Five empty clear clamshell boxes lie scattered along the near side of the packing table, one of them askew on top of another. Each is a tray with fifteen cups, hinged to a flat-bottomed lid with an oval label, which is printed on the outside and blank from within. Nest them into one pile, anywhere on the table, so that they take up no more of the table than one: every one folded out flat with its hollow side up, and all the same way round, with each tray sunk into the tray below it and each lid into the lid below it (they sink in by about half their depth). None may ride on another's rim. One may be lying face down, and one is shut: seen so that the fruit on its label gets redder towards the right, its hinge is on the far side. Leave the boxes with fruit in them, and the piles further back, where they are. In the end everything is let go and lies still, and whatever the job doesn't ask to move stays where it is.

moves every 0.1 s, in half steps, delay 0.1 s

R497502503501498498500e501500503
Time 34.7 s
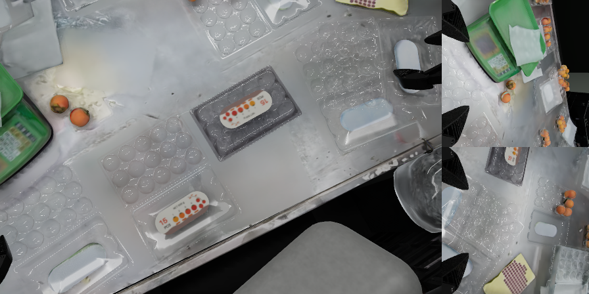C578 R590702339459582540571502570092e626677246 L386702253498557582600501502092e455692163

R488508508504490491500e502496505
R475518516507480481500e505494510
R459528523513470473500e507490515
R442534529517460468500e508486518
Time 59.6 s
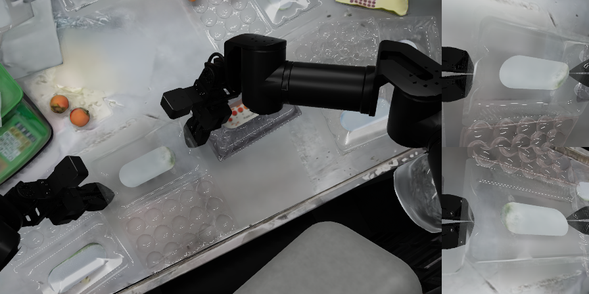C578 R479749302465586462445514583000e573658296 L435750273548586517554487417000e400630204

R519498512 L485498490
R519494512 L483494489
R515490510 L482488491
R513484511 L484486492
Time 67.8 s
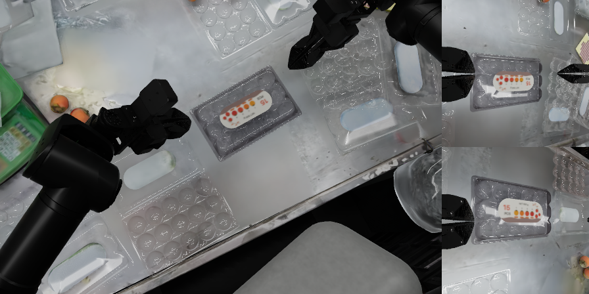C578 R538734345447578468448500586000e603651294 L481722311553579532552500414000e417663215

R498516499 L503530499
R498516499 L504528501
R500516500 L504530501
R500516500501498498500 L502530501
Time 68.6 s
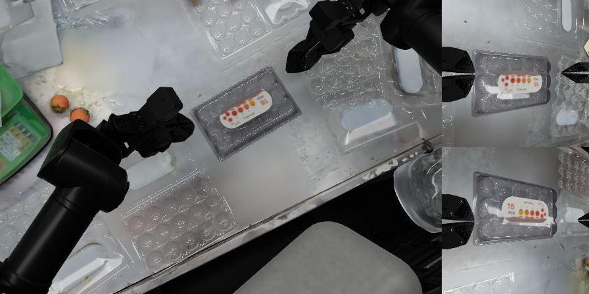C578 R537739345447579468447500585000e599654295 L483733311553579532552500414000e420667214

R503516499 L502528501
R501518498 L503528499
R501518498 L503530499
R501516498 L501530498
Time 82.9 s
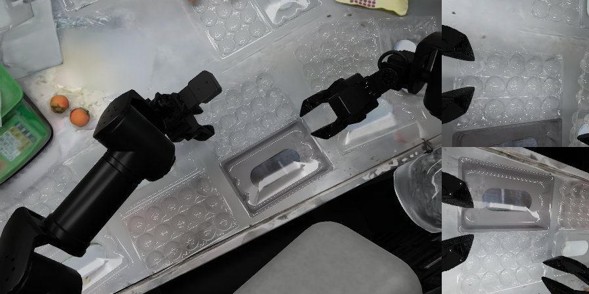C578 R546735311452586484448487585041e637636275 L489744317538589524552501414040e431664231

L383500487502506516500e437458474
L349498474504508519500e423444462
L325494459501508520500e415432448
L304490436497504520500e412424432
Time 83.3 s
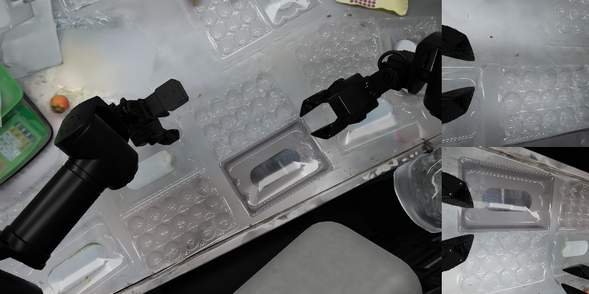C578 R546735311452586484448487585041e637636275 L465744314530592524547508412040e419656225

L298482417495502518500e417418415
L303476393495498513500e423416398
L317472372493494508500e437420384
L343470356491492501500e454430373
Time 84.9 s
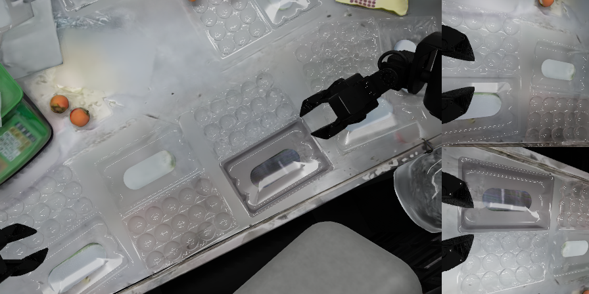C578 R546735311452586484448487585041e637636275 L403731247536589527559500419040e402628159

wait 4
R498502506502498501500e497502501
R497502520507494503500e495504507
R498504540516490504500e491504512
R501504560522486504500e485504516
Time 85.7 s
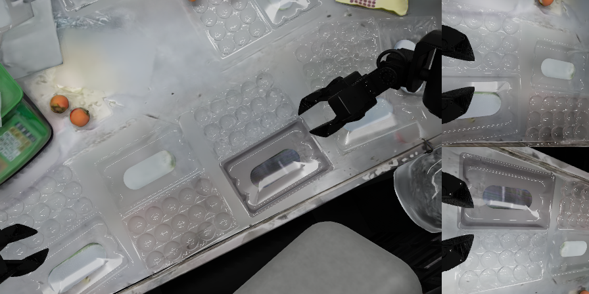C578 R546735313451586485446483582041e636636276 L404731247537589527559500419040e402628159

R501504569527478502500e481504523
R507506578530472501500e475502527
R513506578530466499500e471500532
R528508577533464493500e468494533
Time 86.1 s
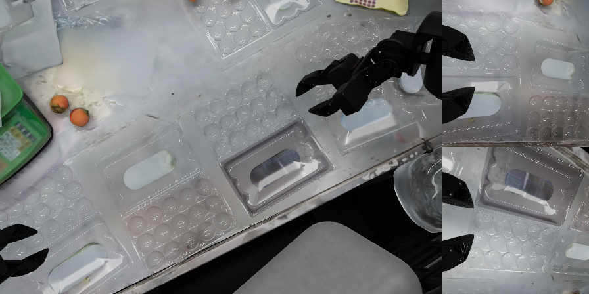C578 R546736326451587492432468566041e632637281 L404731247537589527559500419040e402628159

R541508571530460488500e467488535
R557506564526456482500e465484536
R576502565523456479500e463478535
R593496559518460475500e466472532
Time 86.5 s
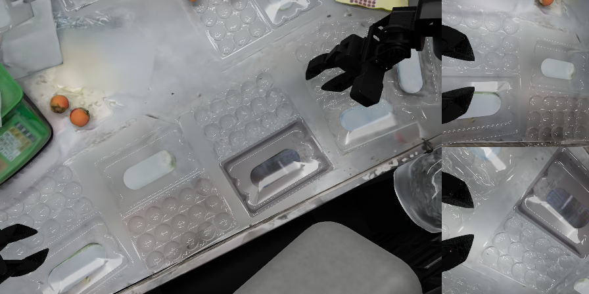C578 R554737338461592496413465533041e625634288 L404731247537589527559500419040e402628159

R610490555514464469500e468468528
R616480549510468468500e470466527
R618470545508474469500e472466522
R612464537504480472500e476468517
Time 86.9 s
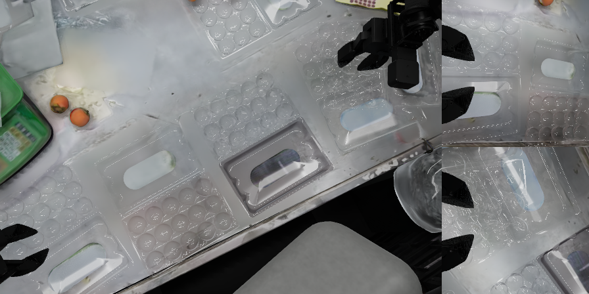C578 R576735347483598497402483506041e618629293 L404731247537589527559500419040e402628159

R599462527501486475500e480474514
R576468520499490480500e483480511
R546480513501496487500e491488507
R519492505e499494502
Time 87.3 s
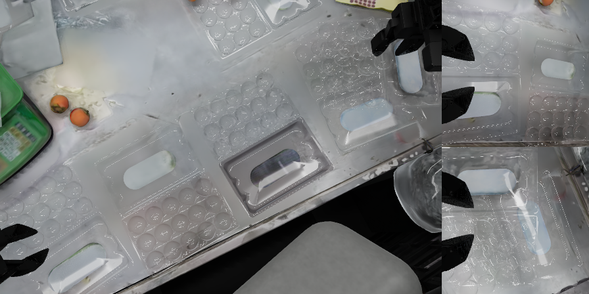C578 R594729352499600496400499495041e615624296 L404731247537589527559500419040e402628159

R507498498
R503500497
hold
hold
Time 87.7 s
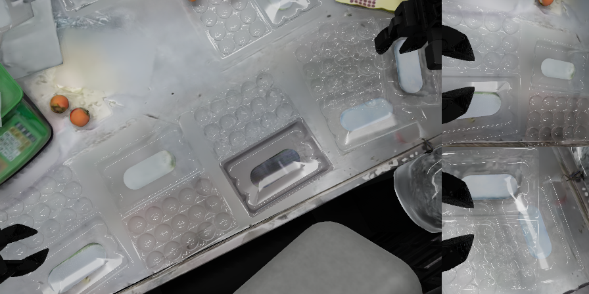C578 R595728352500600497400500495041e615623296 L404731247537589527559500419040e402628159

hold
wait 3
R502510501 L500512500
R502520501 L500524500
R502526501 L498530499
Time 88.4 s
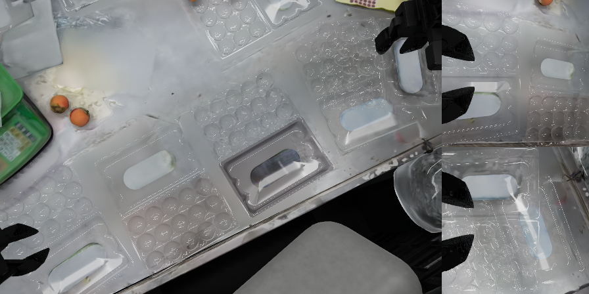C578 R595729352500600497400500495041e615623296 L404732247537589527559500419040e402628160

R503526499 L498532499
R503526499 L497532501
R503526499 L498532499
R503526499 L498530499
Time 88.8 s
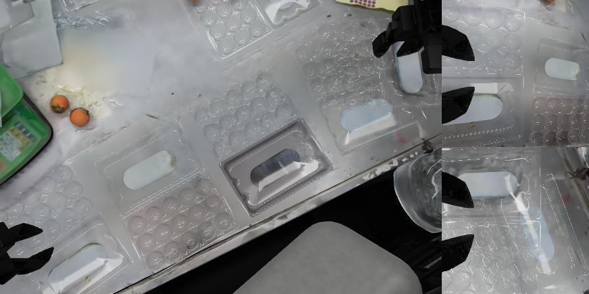C578 R595734352500600497400500495041e613625297 L404738248537589527559500419040e401628164

R503526499 L498530499
R503526499 L498532499
R503526499 L498532499499502502500
R503526499 L496530499
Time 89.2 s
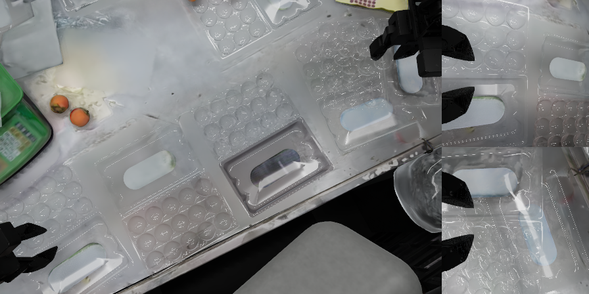C578 R595738353500600497400500495041e611628298 L404743248537589527559500419040e400629168

R503524499 L496530499
R501522498 L496528499
R503522499 L499526497
R503522499 L498524499
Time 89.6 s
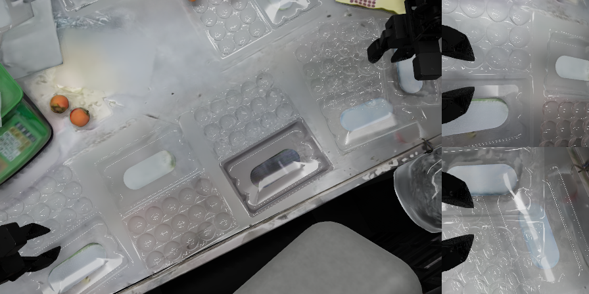C578 R596743353500600497400500495041e609630298 L404748248537589527558501419040e399630172

R503522499 L498524499
R501514498500498500460 L498516499498500499460
R501506498500498500460 L499508497498500499460
R498502499500500500468 L498502499500500500470
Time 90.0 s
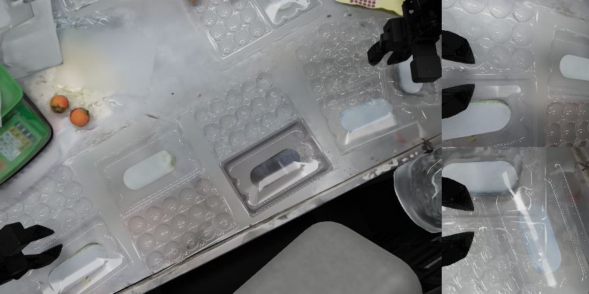C578 R596746353500600497400500495024e608632299 L404752248537589527558500419023e399631174

R500500500498500499485 L498502499500500500485
R501500498498500499485 L498502499500500500485
R501502498500500500485 L498502499499500502485
R501490498 L498492499
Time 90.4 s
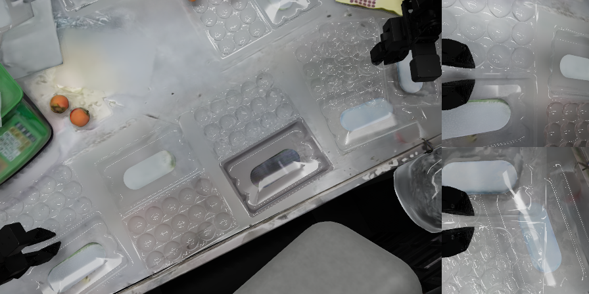C578 R596746353500600497400500495016e607631299 L404752248537589527558500419016e399631174

R501478498 L500482500
R496472500499502502490 L499474502
R489472500499504502490 L500470506
R486478497500518500490 L500470506
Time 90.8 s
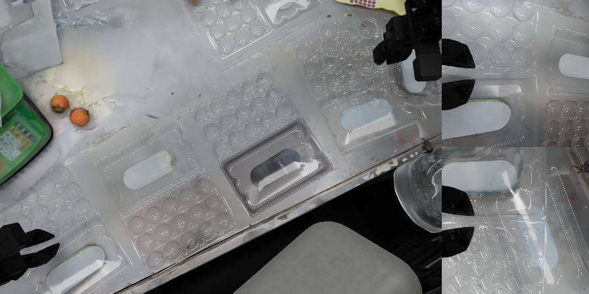C578 R596742352501600496400501496016e610630298 L404749247537589525558499419016e399630172

R483484494502532501490 L500472506
R482490491501536503490 L503472508
R479492488499534502490 L507474509
R476492489499534502490 L513478511
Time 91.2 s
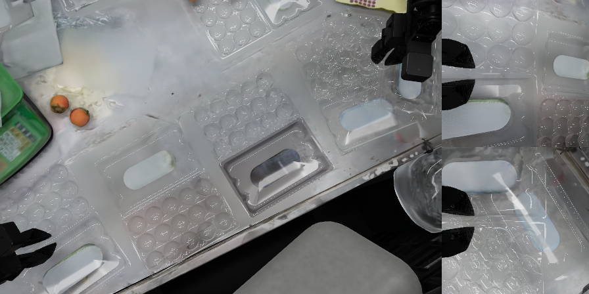C578 R593740351500600497402501518016e617629295 L404744247537589526558499419016e400629169

R475492486499534502490 L515480512
R478494485500534500490 L518484513
R475492486499532502490 L518486513
R481494493499520502490 L514490509
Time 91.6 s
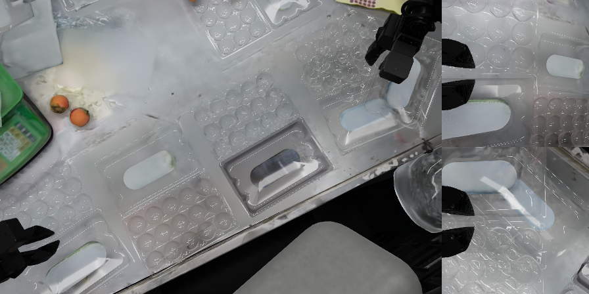C578 R589739348499600496410501543016e623628291 L407741249537589525558499419016e400628167

R486494497502518501490 L511490511
R484492496502524501490 L513490511503502499490
R484492492499522502490 L515490512
R482492495501518503490 L513492511
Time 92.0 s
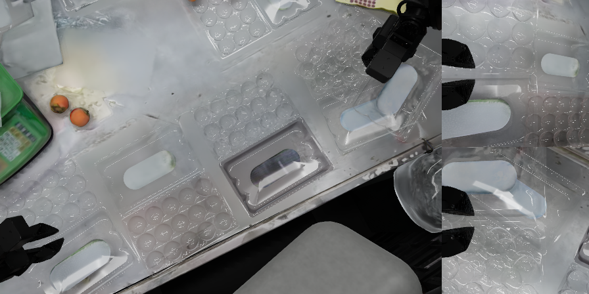C578 R587738346499600497418501557016e626628288 L410740250537589526557500418016e400628167

R484494496502518501490 L513492511
R484494496500518500490 L510492512
R486494497499516502490 L511492511
R490494498501514503490 L509492510
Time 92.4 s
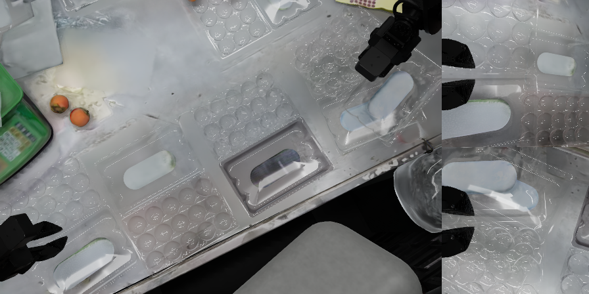C578 R585738345498600497427501568016e627627287 L412739251537589526557499418016e400628167

R492496499502512501490 L509492510
R488494498500512500490 L509492510
R487494499500512500490 L509492510
R489494500502514501490 L509494510502502501490
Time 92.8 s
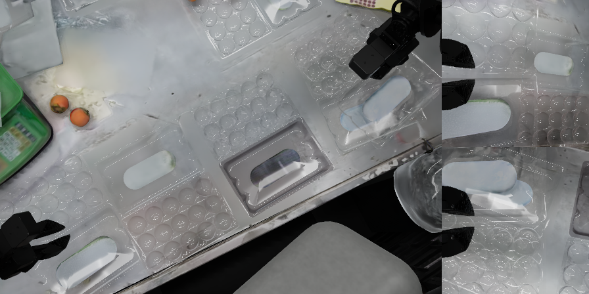C578 R583737344498600497434501575016e628627286 L413739252538589526557499418016e400628167

R491496501501510503490 L507494509
R489496500501508503490 L507494509
R491496501502512501490 L507494509
R490496498500512500490 L509494510
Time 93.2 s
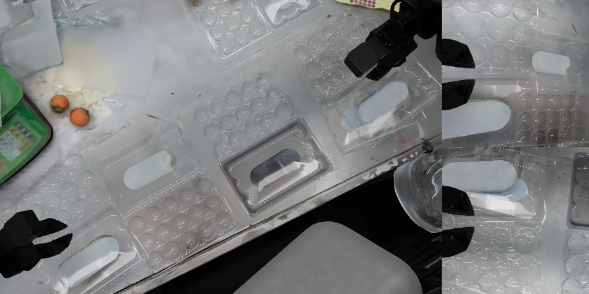C578 R582737343498600497440501580016e628627286 L415738252537589525557500418016e400628167

R487494499500512500490 L509492510
R489494500502514501490 L509492510
R487496499501510503490 L507494509
R492498503 L503494508
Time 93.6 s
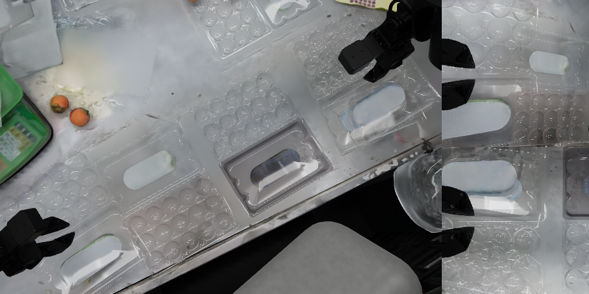C578 R581736342498600498448501586016e629627286 L416738253537589525557500418016e400628168

R496498505 L502496507
R499498504 L502496505
R499498504 L500496504
R499498504 L500496504
R499498504 L499498504
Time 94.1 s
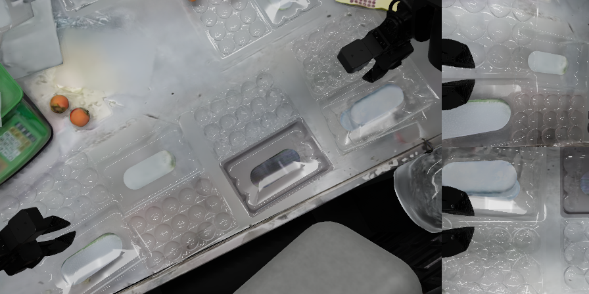C578 R580736342497600498449500586016e629627286 L417737254537589526557500418016e400628168

L499498502
hold
R478502500501500503490e493500508
R424502492501500509490e474498522
R363504473499500515490e451496539
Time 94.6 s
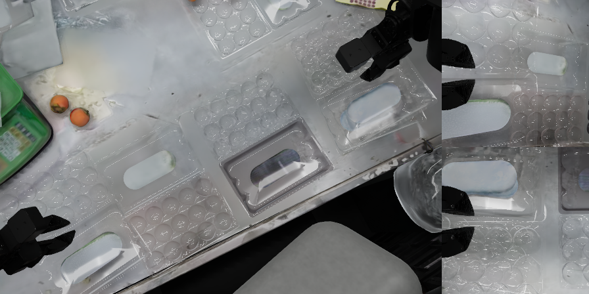C578 R577736343495600499450499587016e627627287 L416737254537589526557500418016e400628168

R323506447499500515490e429492552
R324508422498498510490e415488555
R350510400496496500490e405482553
R395514394497496490490e404480545
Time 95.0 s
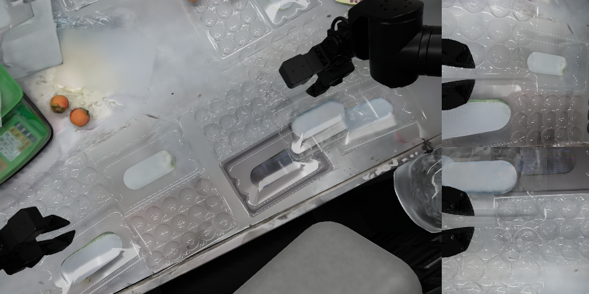C578 R544738332486599498453495588016e613625297 L416737254537589526557500418016e400628168

R436512398499492485490e412478535
R475510415501492485490e431480523
R495506451502494488490e457486511
R503502480500496494490e481494504
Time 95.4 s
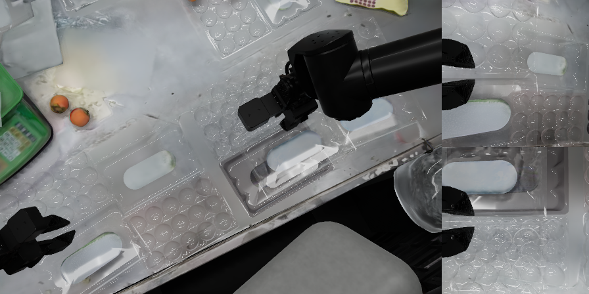C578 R532740314495600498450499587016e598621303 L416737254537589526557500418016e400628168

hold
hold
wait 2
R492504493
R481506488
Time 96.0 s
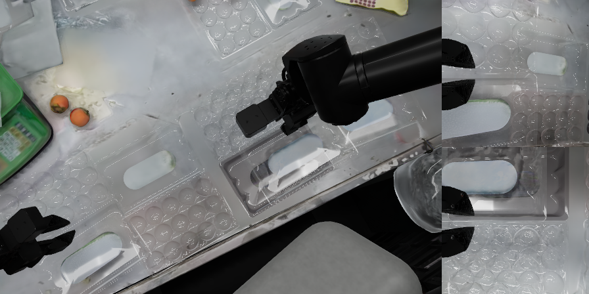C578 R532740312497600498449500586016e595621304 L416737254537589526557500418016e400628168

R475508486
R476508489
R477510487
R475510486
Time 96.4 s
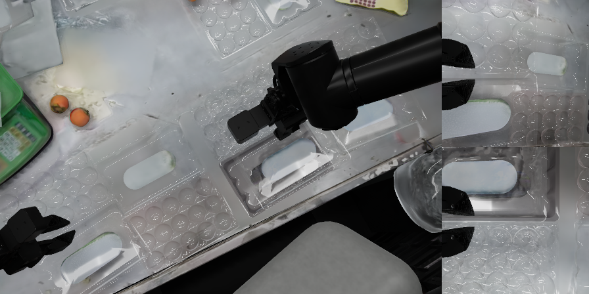C578 R528741310496600498449500586016e591623304 L416737254537589526557500418016e400628168

R475508486
R476508489
R478510490
R480512490500502500490
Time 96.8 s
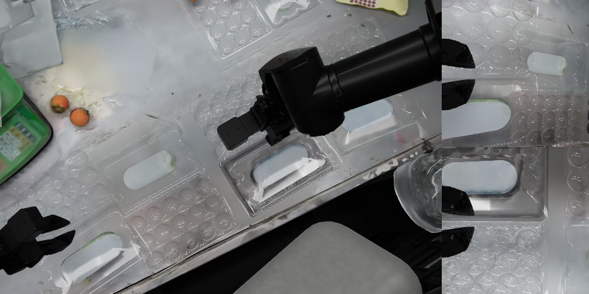C578 R523743307496600498449500586016e587625305 L416737254537589526557500418016e400628168

R490516494
R496520499
R499522502
R498522499
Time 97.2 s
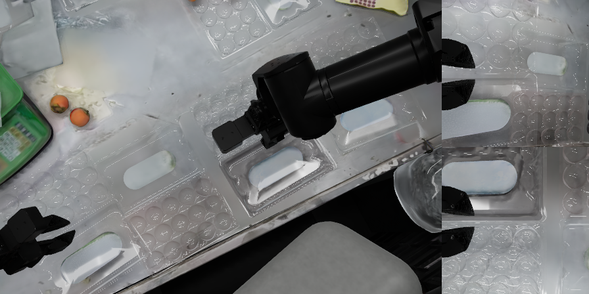C578 R521746306496600498449500586016e585627305 L416737254537589526557500418016e400628168

R500514500500500500523
R503506499500500500523
R502502501500500500519
R502502501501500498508
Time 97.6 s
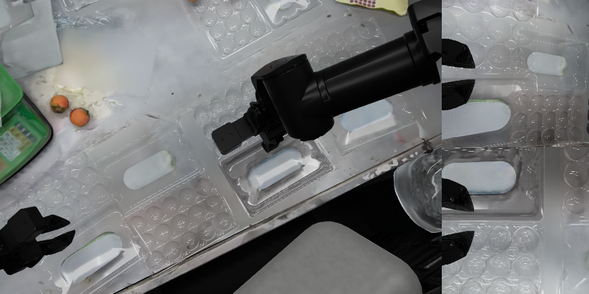C578 R521748306496600498449500586033e584629305 L416737254537589526557500418016e400628168

hold
hold
hold
hold
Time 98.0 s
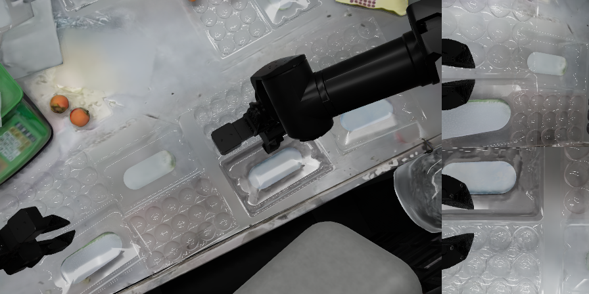C578 R521748306497600498449500586037e584629305 L416737254537589526557500418016e400628168

R500490500
R500478500
R496468500
R495466502
R496468500
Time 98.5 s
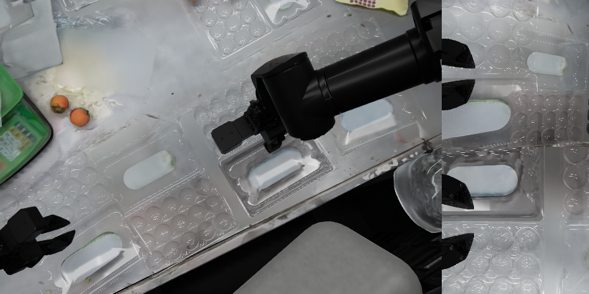C578 R522745306497600498450501586037e584627305 L416737254537589526557500418016e400628168

R497470501
R497468501
R497468501
R496468500
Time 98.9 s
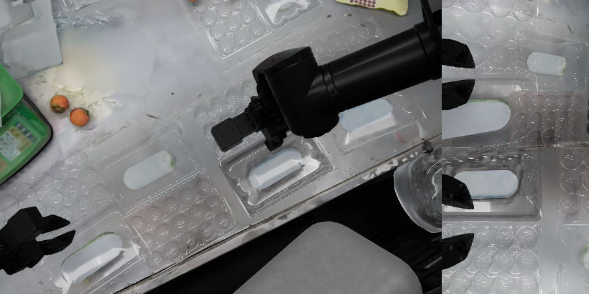C578 R522739306497600498450501586037e586623305 L416737254537589526557500418016e400628168

R497468501
R497478501
R497490501
hold
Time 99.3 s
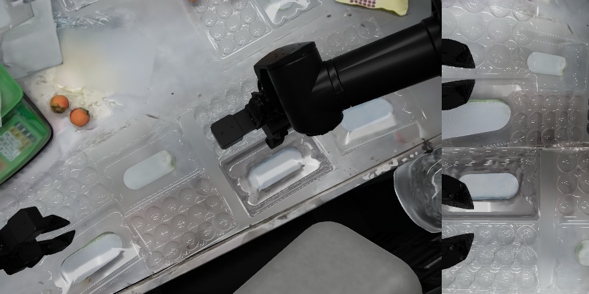C578 R522735306497600498449500586037e587621305 L416737254537589526557500418016e400628168

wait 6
R509502516501502503500e513498499
R535506560503508503500e541494494
R581510612505516504500e574490485
R635514646506520502500e602488473
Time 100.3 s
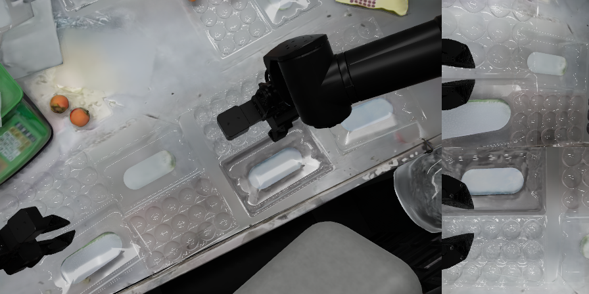C578 R525735313494600499452498587037e593620304 L416737254537589526557500418016e400628168

R684516645505518498500e616490461
R717518617503514493500e615494452
R720520573500512489500e602500447
R688520533495508490500e581504452
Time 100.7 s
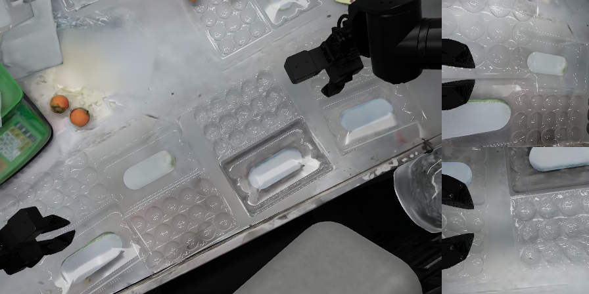C578 R561737338496600502460497592037e613618297 L416737254537589526557500418016e400628168

R622514510497504492500e549504467
R552506505e518500486
R511500500
hold
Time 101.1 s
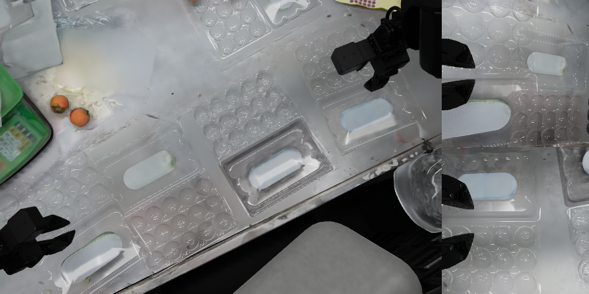C578 R582739341500600500463500593037e623619291 L416737254537589526557500418016e400628168

hold
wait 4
L503500510e498500510
L508498535501500503490e495500530
L520498572502498505490e490500560
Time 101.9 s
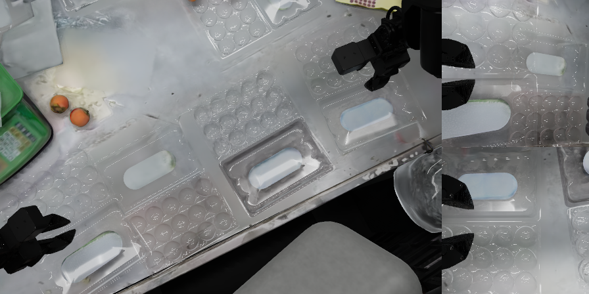C578 R582739341500600500462500593037e623619291 L417737256537589526557500418016e399628170

L538494607506498507490e490502588
L565494628507498505490e494506611
L595496637507500505490e504512630
L630498635506502502490e519518642
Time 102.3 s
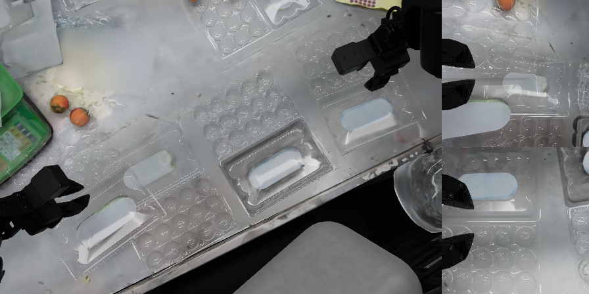C578 R582739341500600500462500593037e623619291 L426736277533589531560506420016e398629188

L667498624e534526648
L691500601e551532646
L711496574499508497490e565538638
L719492543496512494490e577540624
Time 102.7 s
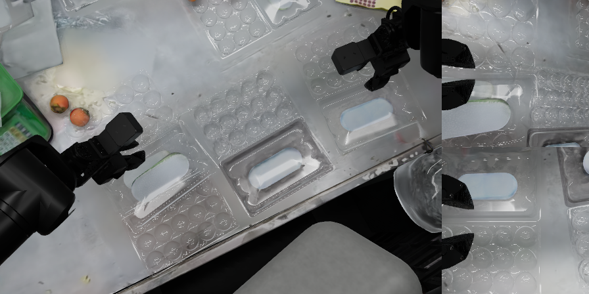C578 R582739341500600500462500593037e623619291 L458736300532589532560507420016e406633215

L713488519496512494490e582540606
L694484497495512496490e582536589
L667482483495512496490e574530569
L625482481495512496490e559522548
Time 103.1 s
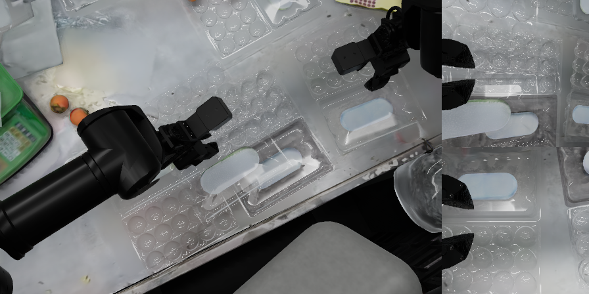C578 R582739341500600500462500593037e623619291 L498733302537589526554503416016e420640235

L574490485497508497490e537514527
L529496496e515506510
L505502498
hold
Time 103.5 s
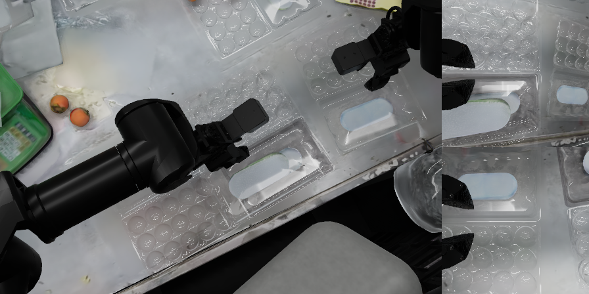C578 R582739341500600500462500593037e623619291 L511731300540589523550500413016e427643241

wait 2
R499508502 L509508505
R499516502 L515512510
R501520503 L521516512
R501520503 L520518510
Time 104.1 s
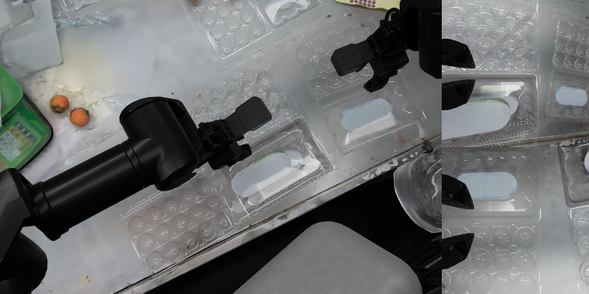C578 R582741341500600500462500593037e623619291 L512733301539589523550500413016e429644242

R501520503 L521518508
R503520503 L520518510
R502518505 L519518512
R500518504 L520518510
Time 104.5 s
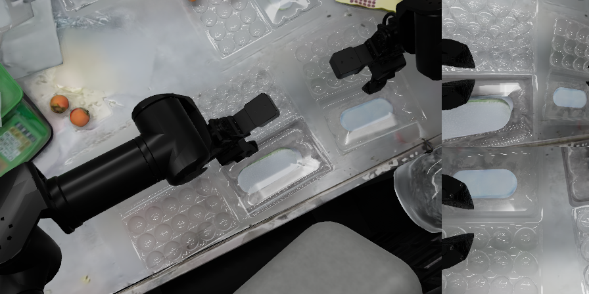C578 R582745341500600500462500593037e621621292 L516736304539589523550500413016e433646244

R499518502 L520518510
R499518502 L520518510500498500490
R501516503 L516520508
R500516504 L515520506
